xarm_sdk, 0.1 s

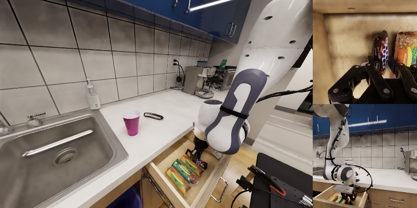R 420 -44 55, 0 0 -100, 5 100 0, 39. Camera 313 381 553, 65 -63 -42, -68 -73 3
arm.set_servo_cartesian([420.2, -43.7, 54.6, 179.9, -0.3, 177.1])
arm.set_gripper_position(377)

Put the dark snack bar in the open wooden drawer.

arm.set_servo_cartesian([420.3, -43.7, 74.0, 179.9, -0.3, 177.0])
arm.set_gripper_position(373)
